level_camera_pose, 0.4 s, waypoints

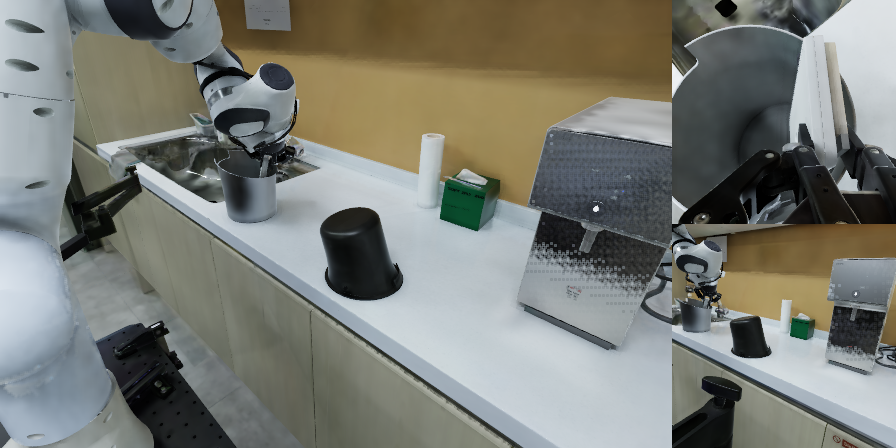R -190 358 998, -24 75 62, 97 22 10, 26. Camera 520, 0 48 88, 100 0 0
R453590500476575562597522510026

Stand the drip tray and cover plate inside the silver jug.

R452589499476575562597523511000
